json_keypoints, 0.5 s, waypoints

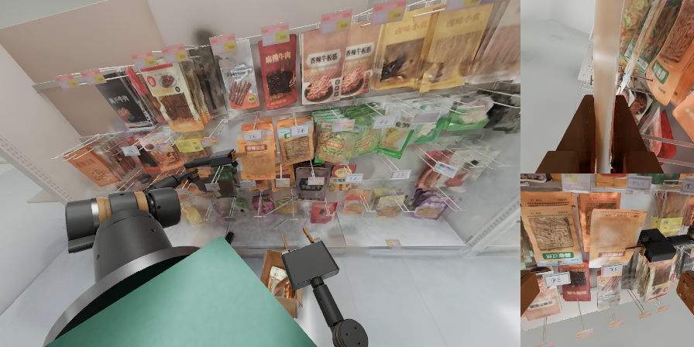R 378 271 799, 45 89 5, -89 45 -1, 72. L 488 649 928, 74 -67 6, 64 68 -36, 5. Base. Head 49 43. Camera 126 40 1356, 45 64 -62, 73 -66 -16
{"right": {"points": [323.1, 163.8, 793.5, 418.5, 249.7, 799.5, 336.7, 291.4, 798.9]}, "left": {"points": [399.1, 729.4, 920.3, 496.4, 658.0, 923.4, 480.3, 641.0, 932.4]}, "base": [0.0, 0.0, 0.000], "head": [0.851, 0.751]}

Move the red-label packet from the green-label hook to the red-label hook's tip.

{"right": {"points": [323.2, 163.7, 793.4, 418.6, 249.6, 799.5, 336.8, 291.3, 798.9]}, "left": {"points": [400.2, 731.3, 913.9, 496.8, 659.3, 917.0, 482.6, 644.1, 925.0]}, "base": [0.0, 0.0, 0.001], "head": [0.849, 0.752]}
